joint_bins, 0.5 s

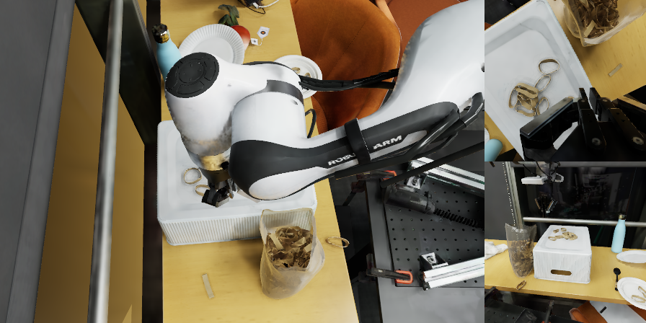R joints -1 33 6 -80 -1 108 23, 689 45 272, -10 3 -99, 32 95 0, 12. Camera 640 332 985, 4 -44 -90, -100 -6 -1

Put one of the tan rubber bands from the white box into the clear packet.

126 147 125 149 125 134 126 117
